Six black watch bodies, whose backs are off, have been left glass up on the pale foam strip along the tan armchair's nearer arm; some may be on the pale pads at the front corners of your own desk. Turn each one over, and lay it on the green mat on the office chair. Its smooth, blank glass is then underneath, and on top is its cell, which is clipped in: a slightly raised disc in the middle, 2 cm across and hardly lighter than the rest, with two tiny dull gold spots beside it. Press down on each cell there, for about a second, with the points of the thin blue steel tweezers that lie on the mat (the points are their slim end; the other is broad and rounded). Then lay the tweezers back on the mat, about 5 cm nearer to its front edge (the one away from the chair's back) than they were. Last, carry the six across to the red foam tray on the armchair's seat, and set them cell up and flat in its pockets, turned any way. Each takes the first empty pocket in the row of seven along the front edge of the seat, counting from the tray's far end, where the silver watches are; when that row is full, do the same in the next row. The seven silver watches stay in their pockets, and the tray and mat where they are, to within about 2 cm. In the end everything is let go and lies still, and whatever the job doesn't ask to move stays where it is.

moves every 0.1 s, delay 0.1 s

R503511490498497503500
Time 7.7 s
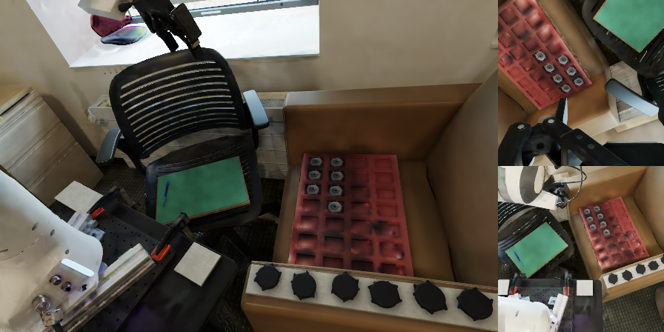C545 R459562399517598514429502571088e373460306

R507522481495494505500
R507524479495493505500
R508529474493492507500
R508532471491490508500
R508535467490489509500
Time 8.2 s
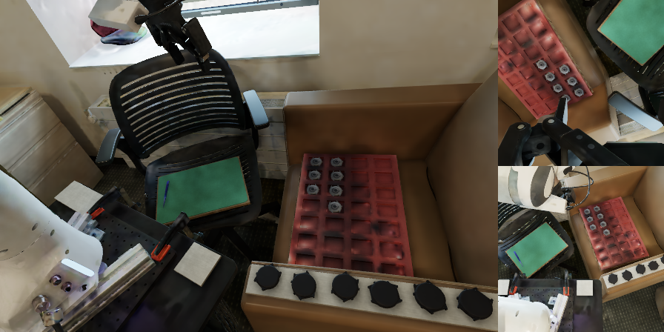C545 R461569394512599510425502567088e377459308

R507527474492491508500
R509527473491491508500
R511527471489490508500
R513529469487489509500
R516531466485488509500
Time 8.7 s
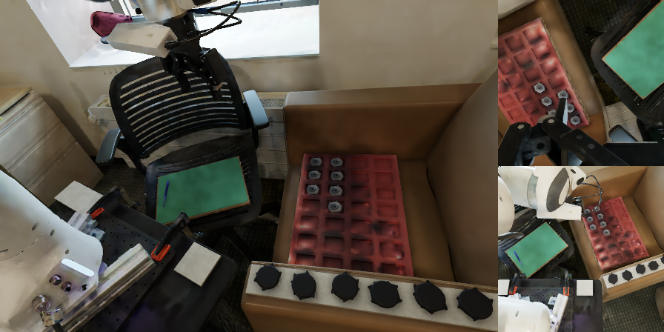C545 R463581384501600500418501558088e384458314

R517533464484488510500
R516530468485489509500
R517530467484489509500
R517530466482488509500
R515525471484490508500
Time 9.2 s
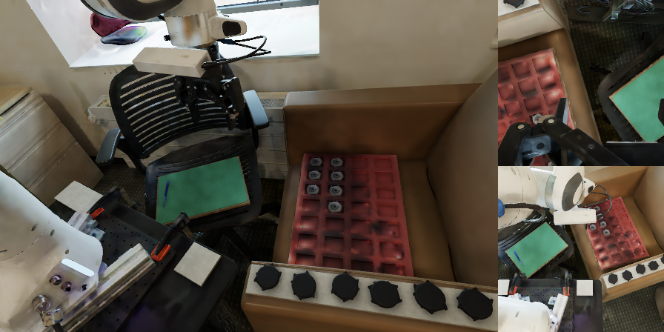C545 R467593372492598482412501547088e394459325

R516526470483490508500
R517527467481489509500
R515521472484491507500
R516524471482491508500
R517525468480490508500
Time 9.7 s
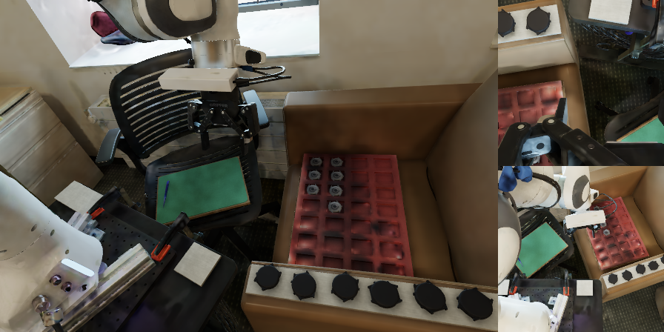C545 R470603362486592462407501536088e405463336

R515518475484492506500
R516520473482492506500
R516521471479491507500
R517523467476490507500
R518526467474489507500
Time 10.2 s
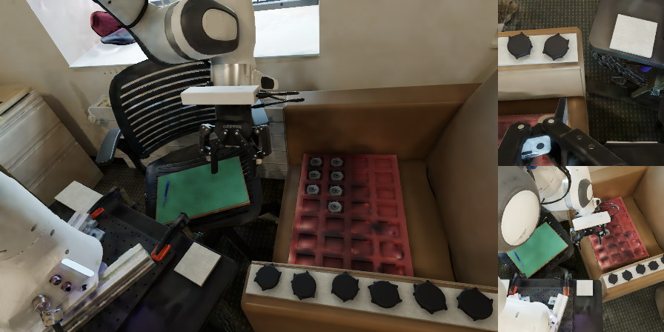C545 R474612350485578439403500525088e416472349

R518527468473489506500
R518526469472489505500
R518524470471490504500
R519522471470490502500
R519522471470490501500
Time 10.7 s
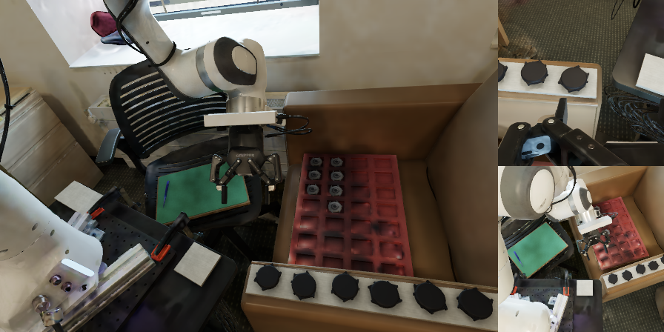C545 R478623338489554417401498512088e426486363

R518522472471491500500
R515516479478493499500
R513514482483496499500
R511510485487497498500
R510507487490498498500
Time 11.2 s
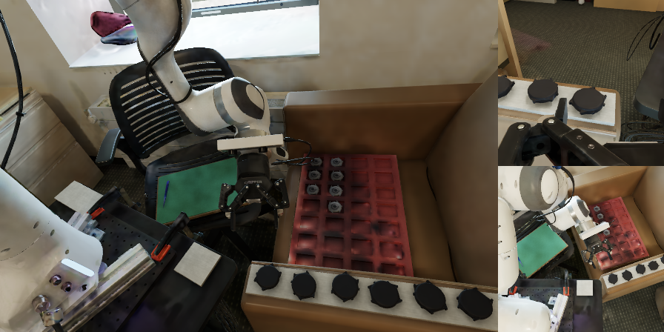C545 R481632330495532405400498504088e431503374

R509505488492499498500
R507504490493499498500
R506502492493499498500
R505502492494499498500
R505502493494499498500
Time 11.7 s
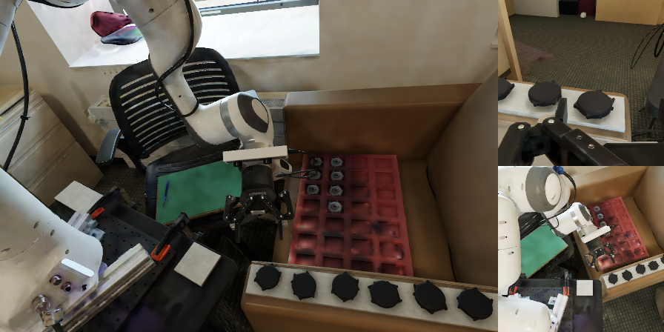C545 R482635326496526404400498503088e433510377

R504501492494499498500
R504500493494499498500
R504498495495499498500
R504496497496499498500
R504494499497499498500
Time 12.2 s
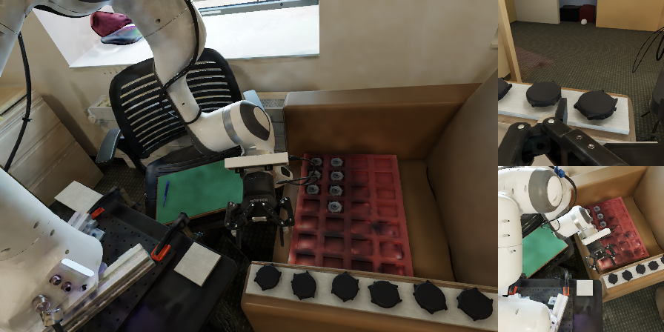C545 R482638324496523403400498503088e434513378

R504493499497499498500
R503494500
R501497500
hold
hold
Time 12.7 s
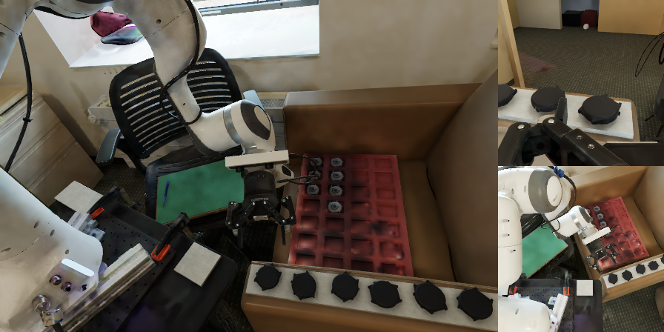C545 R483636324498521402400500502088e433514378

hold
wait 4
R502506492501500500491
R503511485501500500491
R504518476501500500484
R503526471502500500492
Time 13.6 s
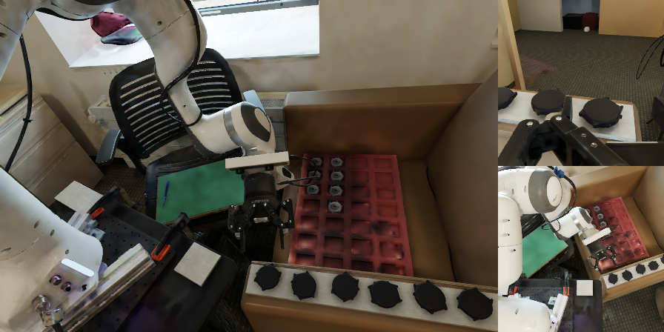C545 R484636322498519402400500502078e434515379

R502528471502501501488
R500527473502501501495
R500520483503501500495
R501514492503500500500
R502509499503500500500
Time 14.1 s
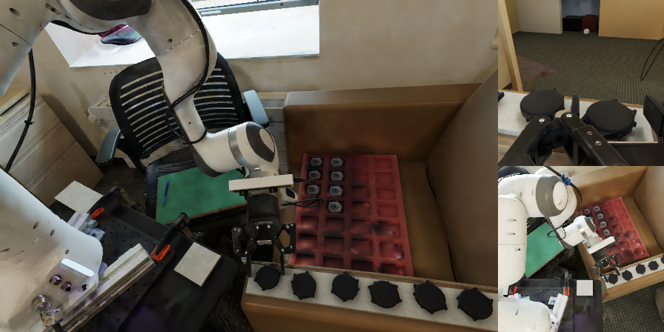C545 R484643313498518402400500502065e437521378

R502507501504500500500
R501507501504501500496
R500507500503501500500
R500506500503501500460
R499505499502501500460
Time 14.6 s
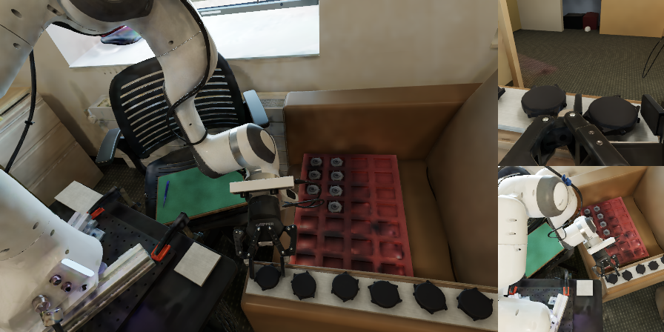C545 R484644313498519402400500502057e437521378

R499504500502501500460
R499502500501501500460
R499490505505500500460
R499477510508500500460
R499468517516500501460
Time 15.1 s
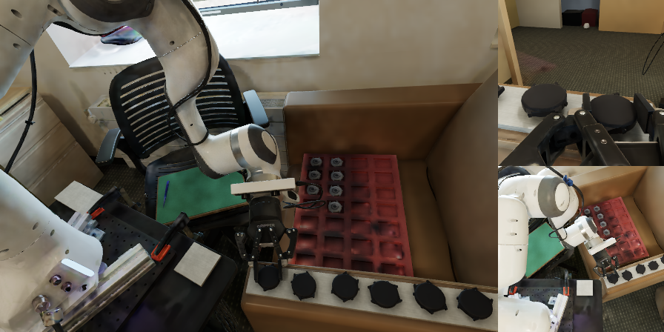C545 R485645313498522402400500502046e437517376

R497459523522500502490
R494463523526500505490
R491470521527500506490
R489482519527499508490
R487491519526498510490
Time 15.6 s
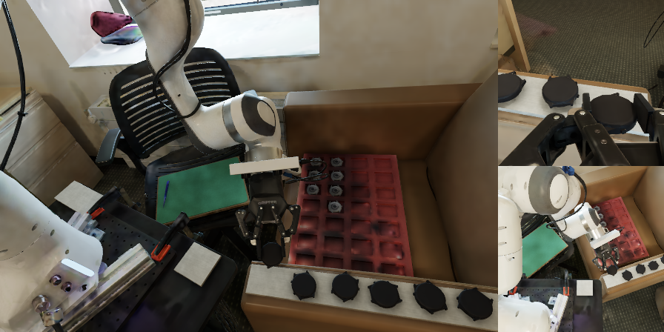C545 R488637322497548413400499502046e435500368

R485497520525496511490
R485499522525496512490
R483500524524495513490
R483500526524494513490
R482501527524493514490
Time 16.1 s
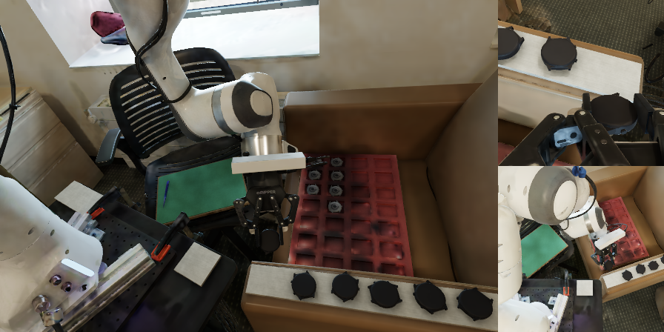C545 R487639331494572431401487495046e435488356

R481501528524492514490
R480503529524491515490
R479503530524490515490
R477505531523489515490
R476506532523488515490
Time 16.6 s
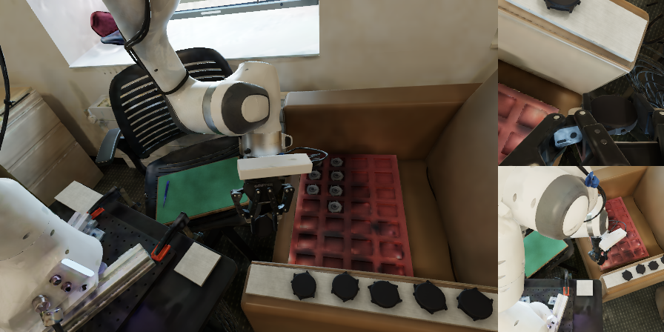C545 R483642341488586451404477482046e436484348

R474508533523487515490
R473509534523486515490
R471511535522485514490
R470513537522485514490
R467517538521485513490
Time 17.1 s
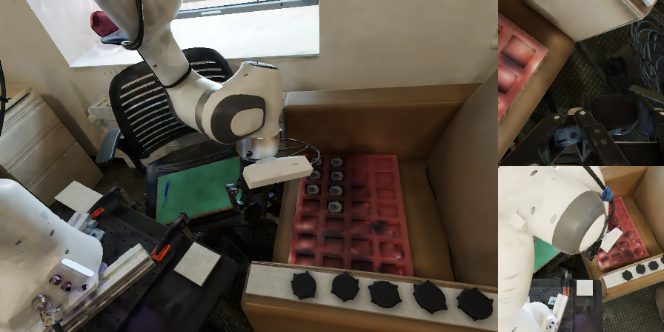C545 R477645354479594474413470461046e439483340

R466521539521485513490
R471519529516488510490
R471521529516488510490
R469521531516488510490
R471520530515489509490
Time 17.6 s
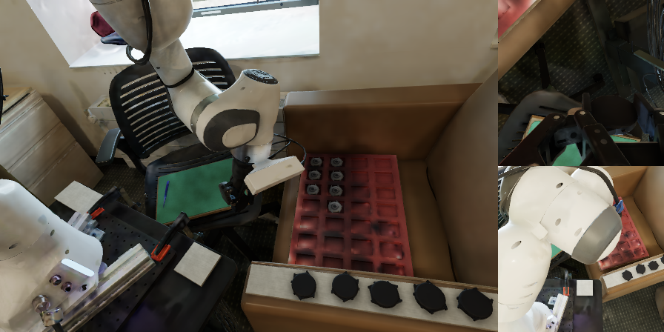C545 R468650366470595491424470442046e444487334

R469522532515489508490
R468523533516489508490
R468523534516490508490
R466525535516490508490
R465526535515491508490
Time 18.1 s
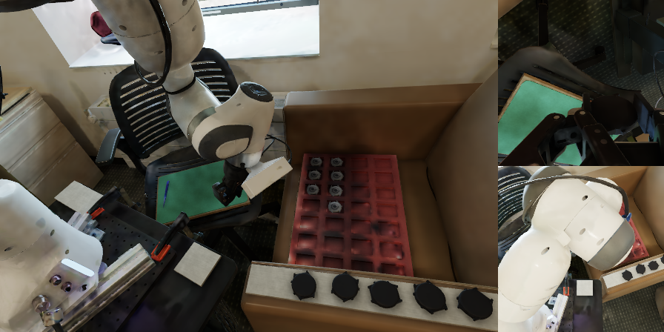C545 R457657378462592505435477427046e451495330

R464527537515491508490
R472522528512493506490
R471522528512493506490
R469523529512493505490
R465524532513493506490
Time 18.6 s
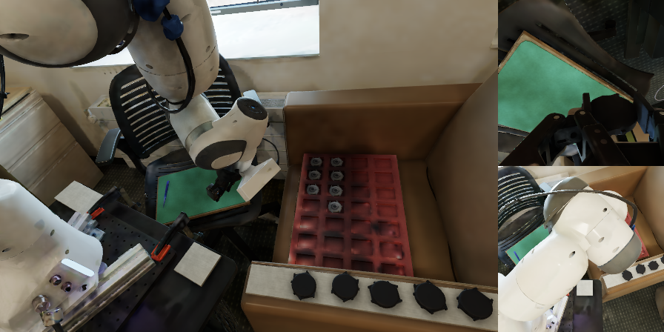C545 R449662388456589514442484420046e456504328

R468522527511494505490
R468526527511494505490
R467529527512494505490
R465532529513494506490
R469528524510495505490
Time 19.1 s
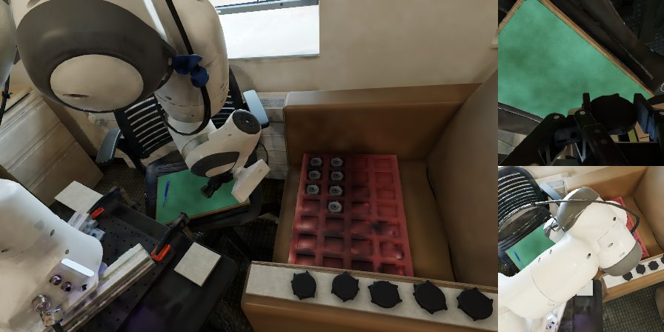C545 R439669399451584524447493416046e461516327

R471534522510495506490
R473540520509496506490
R474543520509496506490
R476541517508496506490
R479539513507496506490
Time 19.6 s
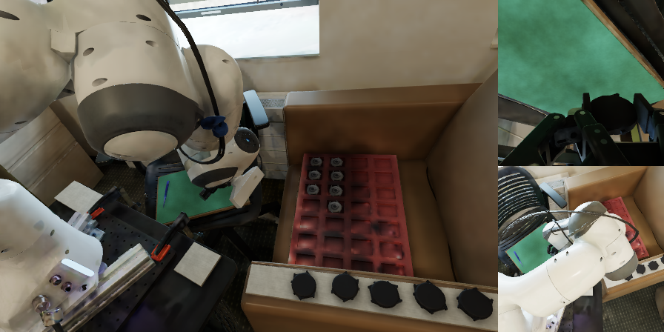C545 R433680407446579531449498414046e464532326

R482536509505497505490
R483531506504497505490
R483527503503496505490
R483523501502495505490
R483520499502495505490
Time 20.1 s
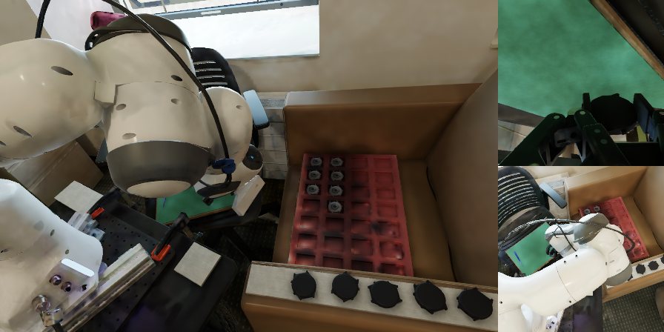C545 R432689410445575535447501415046e465544325

R483518498502495504490
R482517498502495504490
R481516497501494505490
R480515497501494505490e498515509
R481513496501494504490
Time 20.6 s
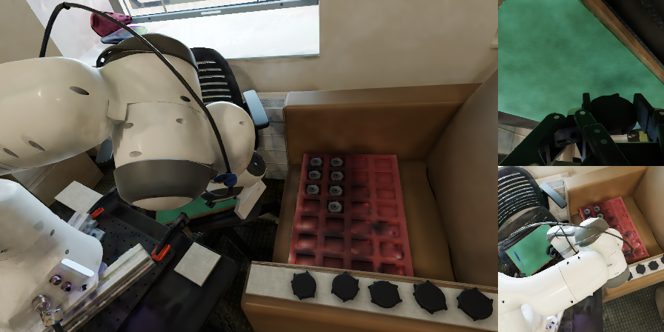C545 R432692411443574536447501415046e464549325

R481510496501495503490
R481508496500495503490
R481507495500495503490
R481506495500495503490
R481506495500495503490
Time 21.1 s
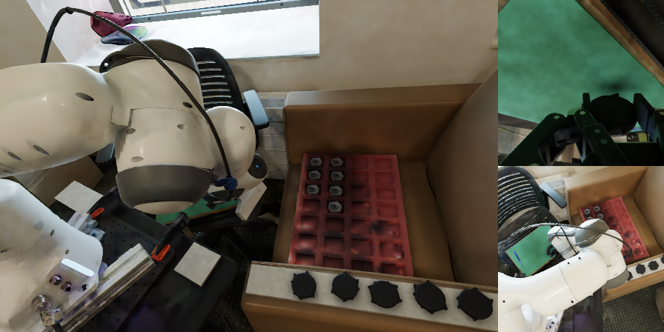C545 R431694411443573536448502415046e464550325

R483506496499496503490
R488506496499497502490
R494504497
R499502498
R502500498
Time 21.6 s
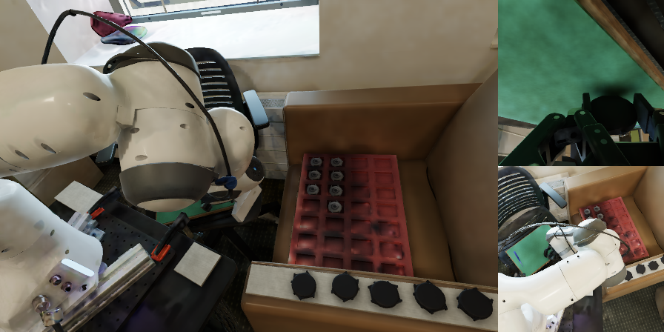C545 R427695411439572534451500413046e464552327

R502500498
R502500498
R502500498
R502500498
R502500498
R502500498
R502500498
R502500498
R502500498499500499518
R502499498499500500518
R502499498499500500518
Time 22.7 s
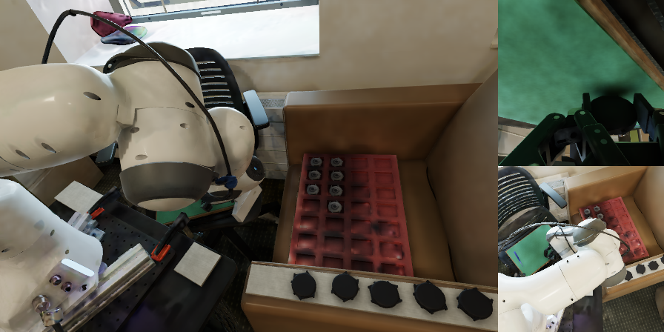C545 R427696410439572534451500413052e464551327

R501497499500500500512
R500483501499500498507
R500471501498501497500
R506451494495503493510
R512435488492505490506
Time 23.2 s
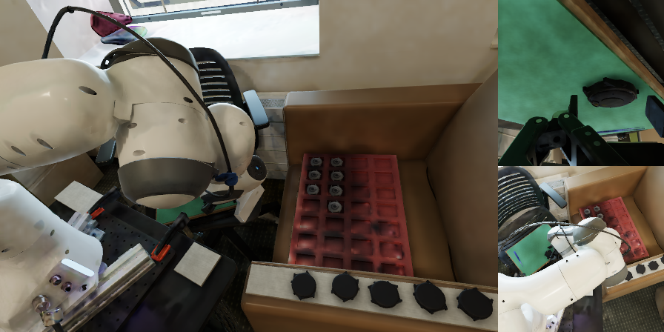C545 R430694409441573533451500413069e464548327

R522431473487507489508
R529432460483508488500
R530444455482508489505
R528456454482508490500
R524466458483507491500
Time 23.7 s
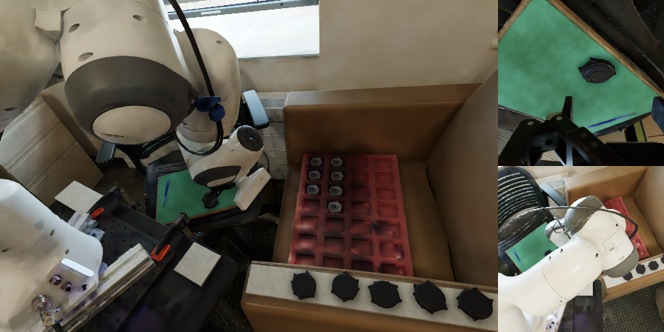C545 R441675400453584527443494418078e463522328

R522471462484508492500
R521474464484509492500
R520475467485509493500
R520474467484509493500
R520473467484509493500
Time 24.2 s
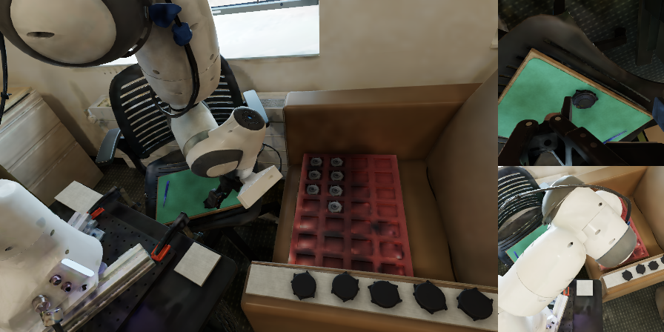C545 R453667386463592514435486426079e456505333

R517475470485509493500
R517475470484510493500
R517475469484511493500
R513478473485510494500
R514477472485510493505
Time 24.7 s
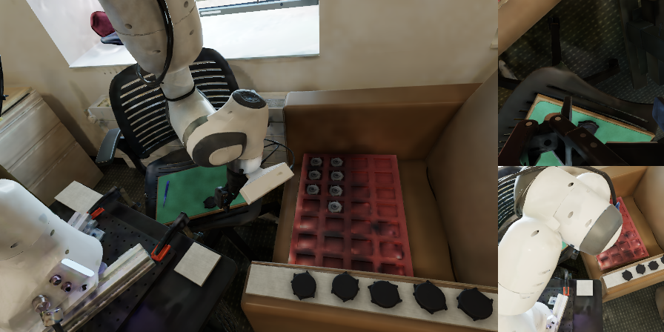C545 R464660374473596500425479437079e448494340

R515477470483511493505
R510481475486510494500
R512481474484510493500
R514481471483511492500
R509486476486508494500
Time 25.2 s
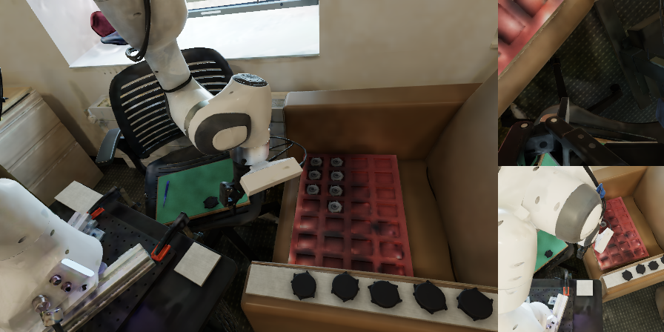C545 R474652363482597484415476454084e439487347

R511485476484509493500
R514484474482510493500
R519483470479512491500
R522482470478512490500
R522483470477512489500
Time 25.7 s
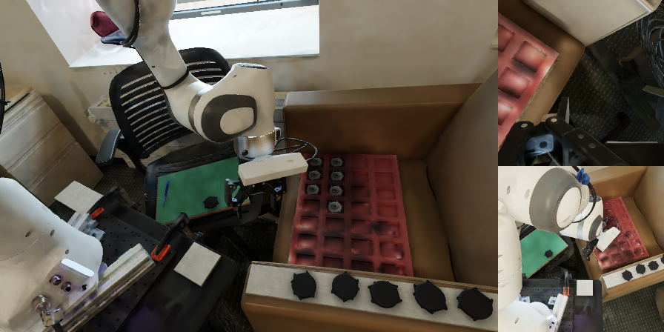C545 R481646352488593465407477471084e433485354

R521484471477511490500
R521486471476511490500
R522489472476510490500
R522493472475509490500
R523495472474508490500
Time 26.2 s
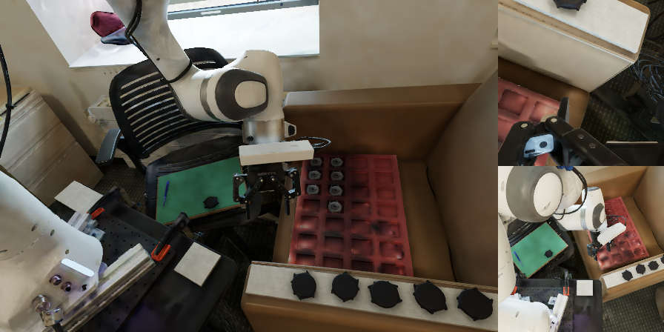C545 R487637343491583446402482489084e428486360

R523496473473507491500
R523497474473506491500
R523497475472505492500
R523497476472504492500
R523497477472503493500
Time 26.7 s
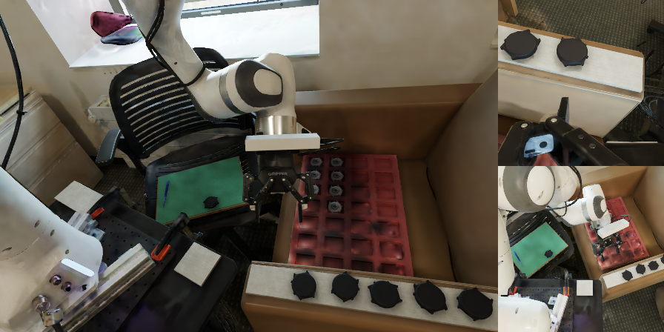C545 R494631334490563423401490505084e429495370

R523497477472502494500
R521500476471501495500
R521503475471501496500
R517511476475500497500
R513518479481498498500
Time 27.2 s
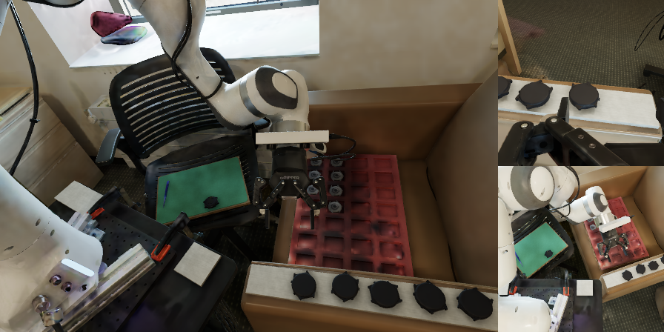C545 R499627326487538408401497512084e431509378

R510520481485498498500
R507518484488498499500
R506516486490498499500
R505515488492498499500
R504514488493498499500
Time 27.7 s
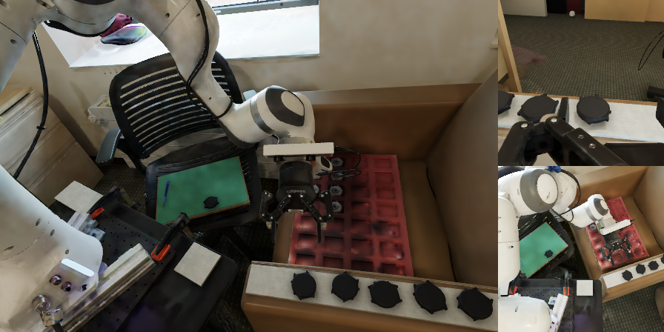C545 R501632322487527405401498512084e433520381

R504514488493498499500
R503514488493498499500
R503513490494498499500
R502512491495498499500
R502510492496498499500
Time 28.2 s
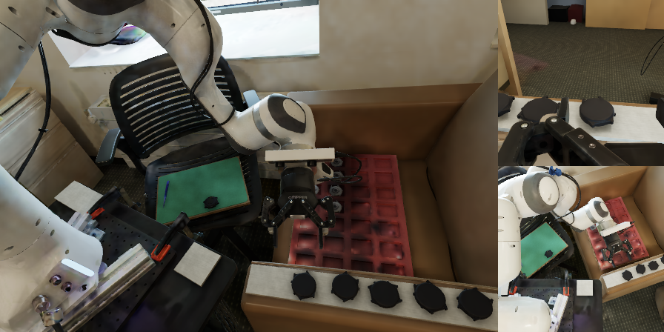C545 R501633320488523404401499512084e433524382

R502509493497499499500
R502508494497499499500
R501509494497499499500
R501509494
R500509496
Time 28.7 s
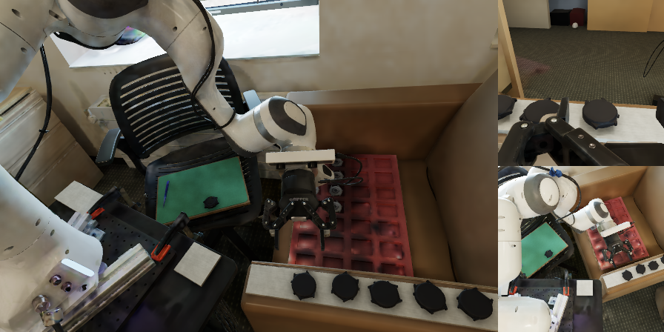C545 R502634319489521403401500511084e434526382

R499506498
R500502501
R500499502
R500498502
R499498501
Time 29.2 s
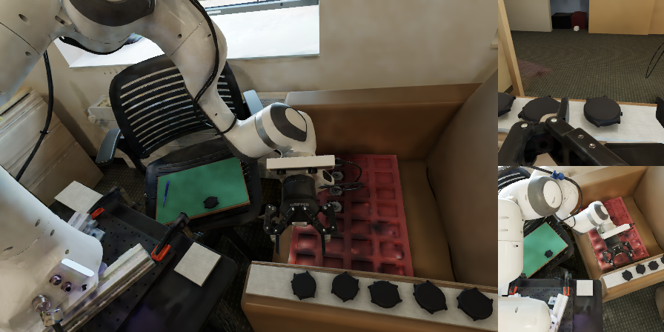C545 R502636318489520403401500511084e435528381

R498499500
R498499500
R498499500
R498499500
R498499500
R498499500
R498505493
R498511486
R498517477501500501489
R499524471501500500489
R501526471501499500486
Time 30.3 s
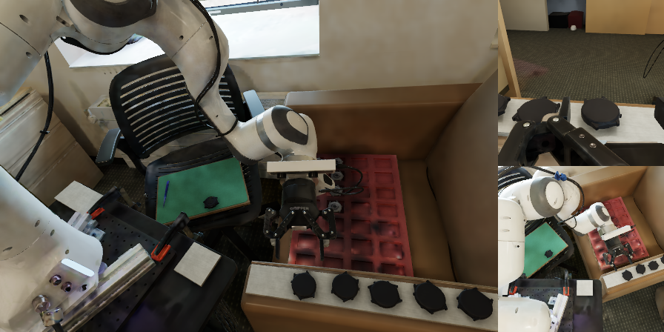C545 R501638314487521403401499513073e437528380

R502527473500498499495
R503521482500498499495
R503515490499497499500
R504510496500497499500
R506508498500497499500
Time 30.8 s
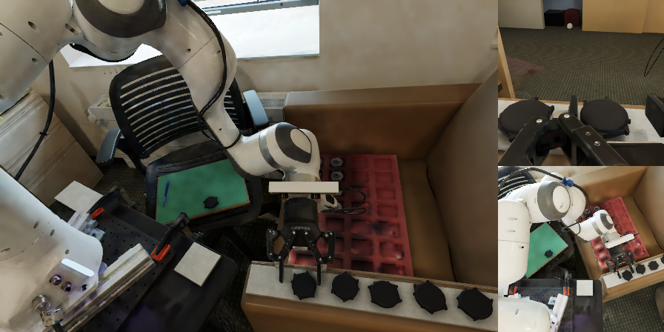C545 R500643308486521403401498514068e439531378

R506507498500497498495
R506507498500497498495
R505506498499498499460
R504504497499498499460
R504502498499498499460
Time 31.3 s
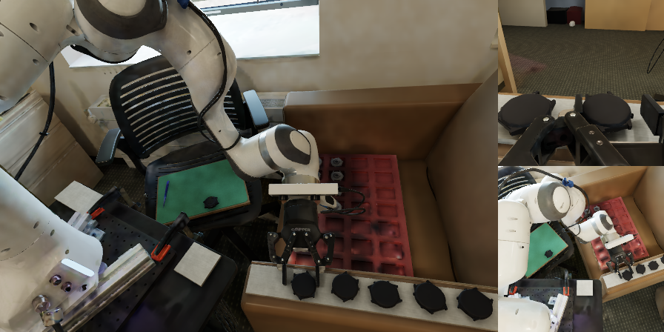C545 R500645308487522403401499513055e439532378

R504501499499499499460
R503488505503499499460
R502476511507500499460
R496467523515500500460
R487461533522501501490
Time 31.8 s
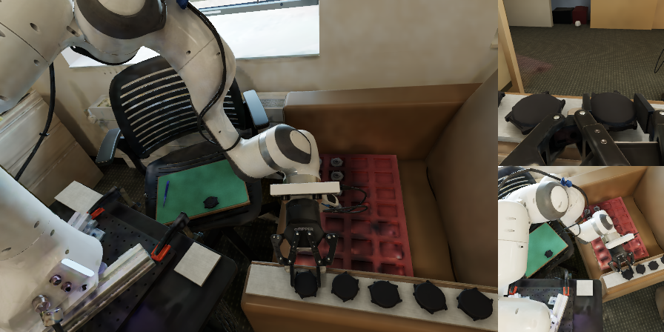C545 R504643309491524403400502510046e438528379

R476468542526501504490
R467477546528501506490
R460489548529501508490
R457498548528500509490
R464499534521500508490
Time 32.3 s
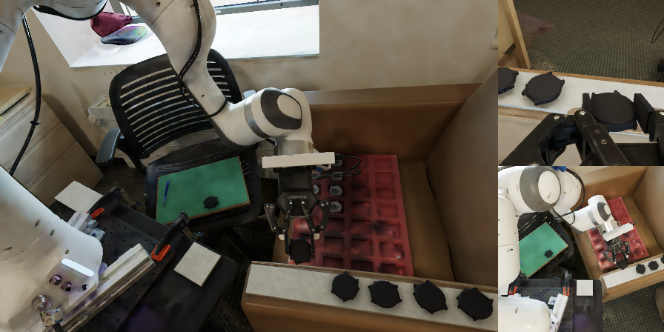C545 R501637323493547412400498507046e433511377

R465500534521500509490
R467502535522499510490
R472502529519499509490
R471501533520498509490
R470501536521497510490
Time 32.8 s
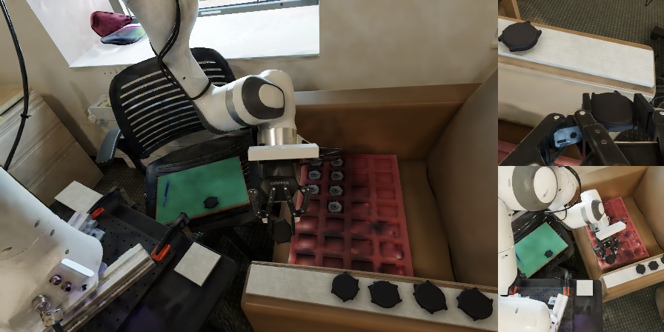C545 R493640336492564424401490502046e430500373

R472499531518498509490
R471499533519496510490
R470500536521495511490
R473499531518496510490
R472499533519495511490
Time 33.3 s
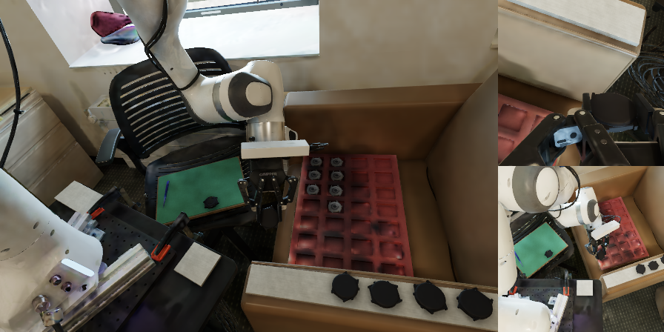C545 R485644349490578438402481492046e430494368

R471500536520493511490
R474499531518494510490
R472499533518493510490
R471500535519492511490
R473498531517493510490
